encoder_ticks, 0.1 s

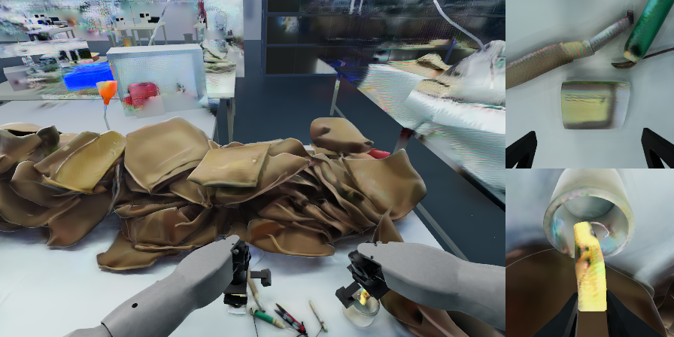R joints -59 -53 89 100 43 -29 80, 546 -286 152, 21 -37 -90, 88 47 1, 23. L joints 37 29 -60 -78 -36 38 76, 579 105 60, 2 0 -100, -100 4 -2, 85. Torso joints -249. Base. Camera 153 59 840, 82 -1 -58, -1 -100 0
1381,1447,3061,3184,2538,1715,2954,23,2473,2374,1366,1160,1637,2480,2918,85,-249,0,0,2048

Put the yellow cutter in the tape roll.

1404,1462,3069,3152,2538,1715,2928,13,2460,2364,1366,1188,1637,2466,2897,86,-249,0,0,2048
